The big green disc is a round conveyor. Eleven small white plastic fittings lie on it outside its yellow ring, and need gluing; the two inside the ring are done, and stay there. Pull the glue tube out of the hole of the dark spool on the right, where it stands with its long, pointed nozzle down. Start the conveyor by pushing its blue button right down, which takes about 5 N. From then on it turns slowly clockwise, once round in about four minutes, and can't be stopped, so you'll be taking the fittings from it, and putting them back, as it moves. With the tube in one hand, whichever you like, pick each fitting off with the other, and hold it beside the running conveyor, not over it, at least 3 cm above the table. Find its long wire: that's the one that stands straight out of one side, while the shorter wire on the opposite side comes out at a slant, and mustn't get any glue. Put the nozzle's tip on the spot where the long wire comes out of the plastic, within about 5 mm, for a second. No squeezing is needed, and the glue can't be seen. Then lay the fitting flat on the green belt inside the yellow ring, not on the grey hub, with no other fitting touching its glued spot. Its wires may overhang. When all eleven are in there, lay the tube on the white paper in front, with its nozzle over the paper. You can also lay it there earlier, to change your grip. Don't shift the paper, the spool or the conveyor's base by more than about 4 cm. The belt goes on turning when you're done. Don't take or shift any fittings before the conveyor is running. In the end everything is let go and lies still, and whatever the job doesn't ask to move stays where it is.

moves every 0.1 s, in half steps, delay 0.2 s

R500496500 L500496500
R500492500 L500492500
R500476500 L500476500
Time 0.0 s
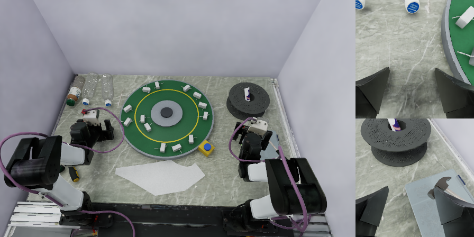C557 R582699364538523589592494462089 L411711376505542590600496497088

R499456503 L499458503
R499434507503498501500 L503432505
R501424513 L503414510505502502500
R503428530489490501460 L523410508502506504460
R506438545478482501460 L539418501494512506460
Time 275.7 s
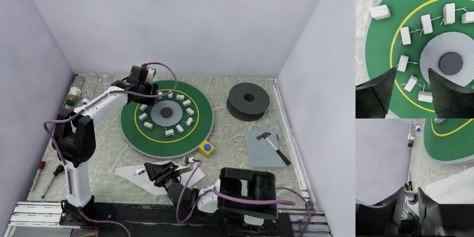C557 R473688322450509586535593510026 L464693403517576563596500473063

L490470622536494491500
L490474622538494490500
L489474616536494491500
L491468592533496493500
L491464583531496494500
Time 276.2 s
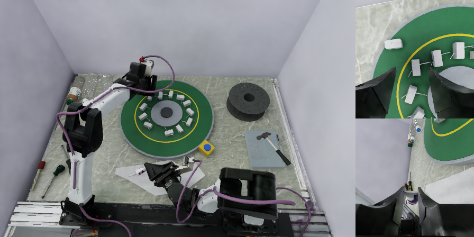C557 R473688322450509586535593510026 L463696421517565574597500478063

L493460575528496493500
L493460575528496493500
L490466569527496494500
L489466550520496496500
L488468545520498496500
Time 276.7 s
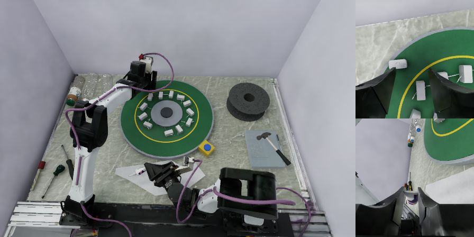C557 R473688322450509586535593510026 L463697432517558580598499480063

L491464542520498496500
L492464543522498495500
L491472542520498496500
L491472537519498497500
L491474530517498498500
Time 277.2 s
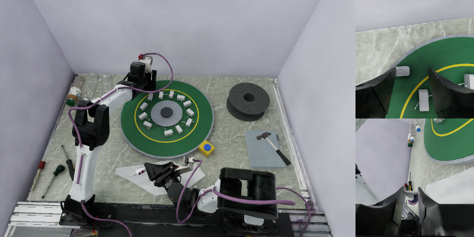C557 R473688322450509586535593510026 L462699436517553583598498481063

L489478526515498498500
L490476524513498499500
L490482519511498499500
L488486516509498500500
L488486516507498501500
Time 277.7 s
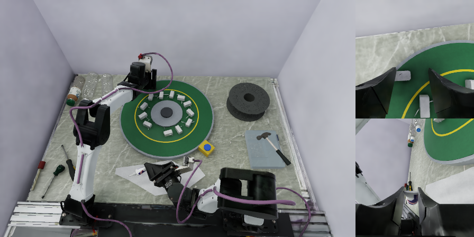C557 R473688322450509586535593510026 L463699439517549585598498481063

L489486513507498501500
L489488513507498501500
L489488513506500499500
L490490510
L494494506
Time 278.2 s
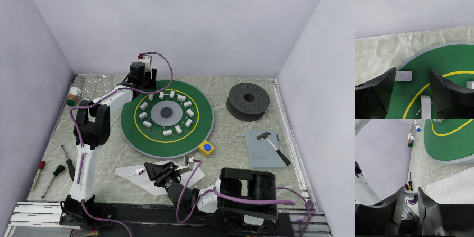C557 R473688322450509586535593510026 L463698439517548586598498482063

hold
L508500498
L510500497
L508500498
L508500498
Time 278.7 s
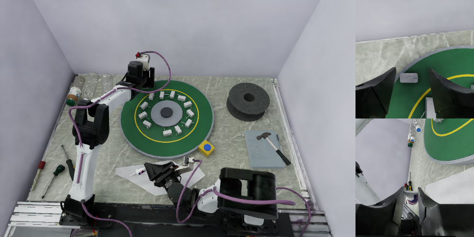C557 R473688322450509586535593510026 L460697441516546587598498483063

L506500499
L506500499
L506500499
L504500500
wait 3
L502496499
L502496499
L500496500
L498496501
L498496501
hold
L502496499
L502492499
L500490500
L507484505501506502500
L517480511501512502500
L524482514499518503500
L525496512497520504500
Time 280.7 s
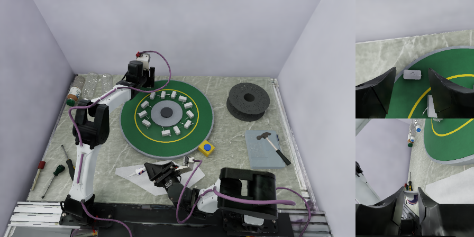C557 R473688322450509586535593510026 L461696441517546587598498481063

L521514505495518503500
L518524499493516504500
L515526498493514504500
L513520502495512503500
L509520500496510502500
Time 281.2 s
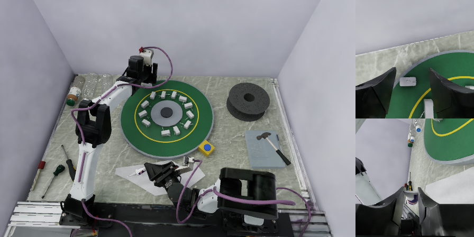C557 R473688322450509586535593510026 L465693444526545586596499472063

L506522499498506501500
L501520497
L499520498
L499520498
L499518498
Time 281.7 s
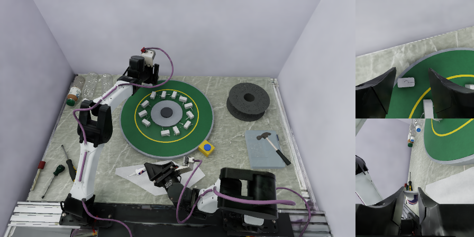C557 R473688322450509586535593510026 L467694445529546584595499468063

L499518498
L499518498
L499518498
L496516497
L497512499
L498504501
hold
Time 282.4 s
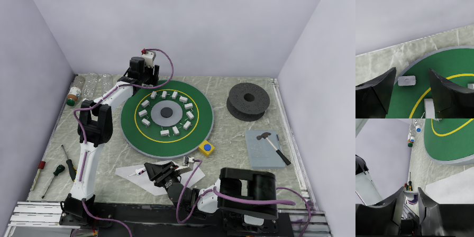C557 R473688322450509586535593510026 L467696444530546584594499467063

L498496501
L498494501
L498496501
hold
hold
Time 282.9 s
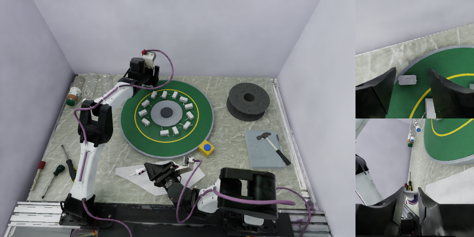C557 R473688322450509586535593510026 L467697444530546584594499467063

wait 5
L497496499498500501500
L496496497496502502500
L495514496493502504500
L493530495489504504500
L494542497489504504500
L495554498490504503500
L496548497493502504500
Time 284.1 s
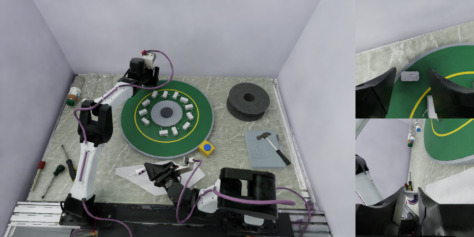C557 R473688322450509586535593510026 L467698444530548582594499466063

L499536498
L502524499
L503522501
L504526500498500501495
L504530500498500501495
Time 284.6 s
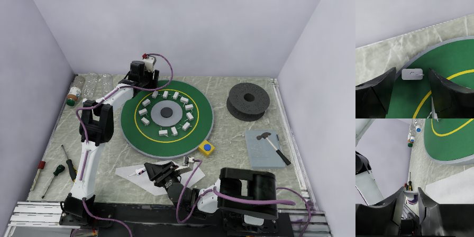C557 R473688322450509586535593510026 L466704444530551580594499465063

L505526502498500501492
L507522501498500501495
L507516501500500500492
L508510502500500500495
L510510501500500500490
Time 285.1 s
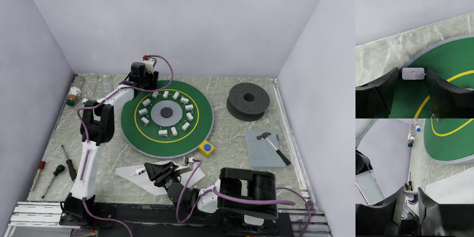C557 R473688322450509586535593510026 L466707444530552580594499465055

L510512501500500500493
L511510503500500500460
L511510503500500500460
L511504503498500501462
L510496501498500501462
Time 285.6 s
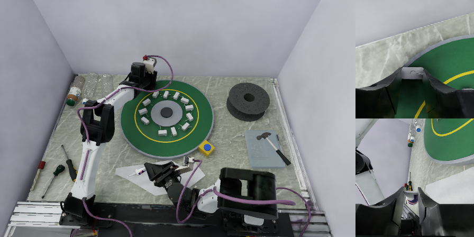C557 R473688322450509586535593510026 L466707444531551580594499465038

L510472501498500501462
L508446498
L509430500
L509422500
L508438498
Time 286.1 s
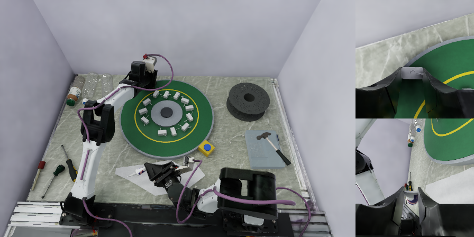C557 R473688322450509586535593510026 L466706444531552580594499465038

L506452494
L508466493
L508468493
L508464498
L509462500
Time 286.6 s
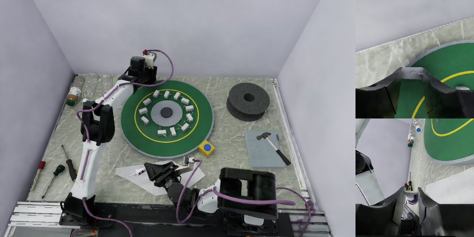C557 R473688322450509586535593510026 L466700444530553579594499465038

L507462501
L505466502
L503472501
L503474501
L503476501
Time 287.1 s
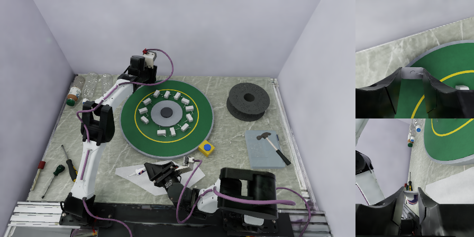C557 R473688322450509586535593510026 L466699444530554579594499465038

L503480501
L503484501
L503494501
hold
L502506499
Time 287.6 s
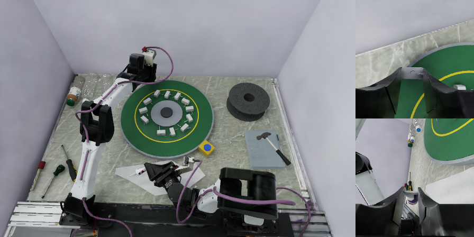C557 R473688322450509586535593510026 L467696445531552580594499465038

L502506499
L500506500
L500504500
L498506501
L498504501
L498504501
L500504500
L500506500
L496474497495496496490
L494444494491494491490
L485428476482486480490
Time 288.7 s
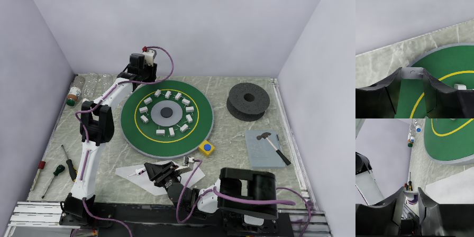C557 R473688322450509586535593510026 L467695444531552580594499465038

L474432462474480473490
L461486437458476469490
L451514427452474467490
L442526424452470463490
L441534423452468463490
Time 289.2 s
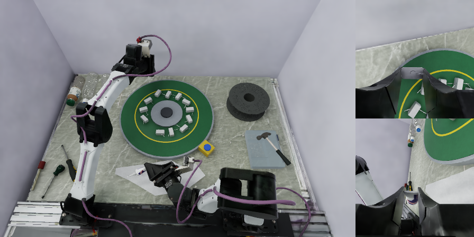C557 R473688322450509586535593510026 L467682440530554579595485474038

L448530426455468461490
L455528427456468462490
L457526426456468462490
L457524426456466462490
L456526424457464464490
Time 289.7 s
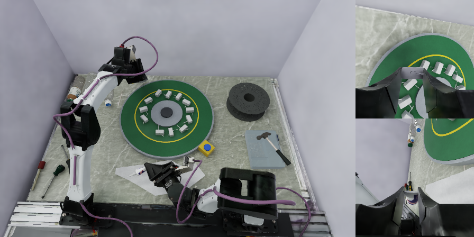C557 R473688322450509586535593510026 L457684428527566570593463499038

L454528420456464465490
L454528420456462465490
L454528420457462467490
L456530419455460468490
L457530418455460468490
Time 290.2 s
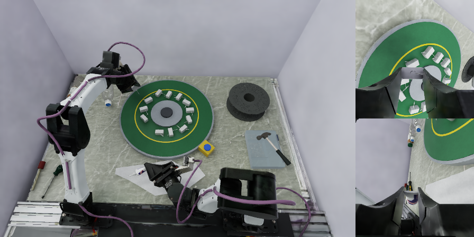C557 R473688322450509586535593510026 L449686416526574562581448528038

L457530418456458470490
L458532416454458471490
L455532415455456472490
L457530414453456473490
L456532412453456473490
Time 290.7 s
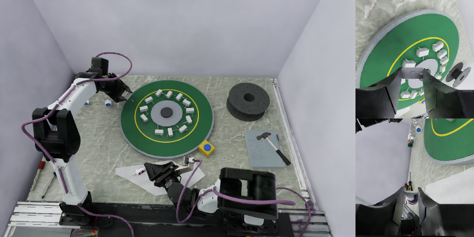C557 R473688322450509586535593510026 L441687405524582553561445557038

L458532411454454475490
L457534410452454476490
L459534409452452476490
L460532410453452478490
L460534408452450479490
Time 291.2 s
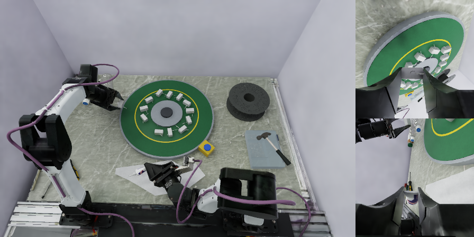C557 R473688322450509586535593510026 L433689393521588543536452580038

L461534405453450480490
L461534405451450481490
L460534403452448483490
L459534404450448484490
L459536401451448486490
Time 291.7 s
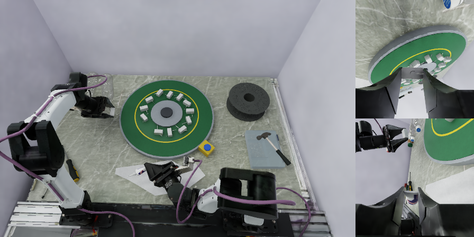C557 R473688322450509586535593510026 L425690382518593533506466594038

L458538400450446489490
L462540402450446491490
L467540406450446491490
L476548424455456493490
L485558435462466493490
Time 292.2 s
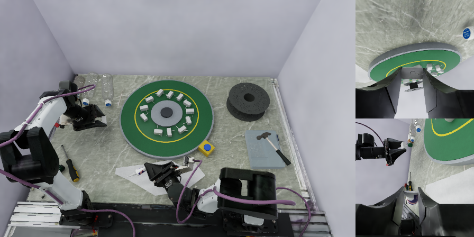C557 R473688322450509586535593510026 L417692371516596522475483595038

L492574448468480495490
L494586455475488496490
L493594467480492497490
L493602472482494496490
L494598473480494497490
